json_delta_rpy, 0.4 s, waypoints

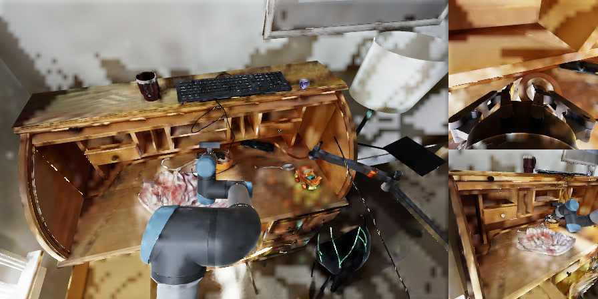R 875 -101 250, 75 -20 -63, -26 -97 0, 42. Camera 177 -14 1054, 66 -14 -74, -22 -98 -1

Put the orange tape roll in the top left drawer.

{"arm": {"position": {"x": 12.7, "y": -3.5, "z": -25.5}}}
